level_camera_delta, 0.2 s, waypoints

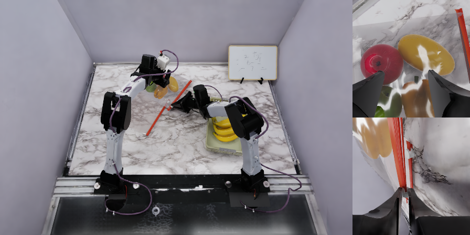R 1 907 586, -72 50 48, 41 86 -29, 11. L -66 857 733, 52 57 64, 78 1 -63, 67. Camera 951, 1 87 49, 100 -1 0

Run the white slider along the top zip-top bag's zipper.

R498500498500501500495 L500512495495500502499
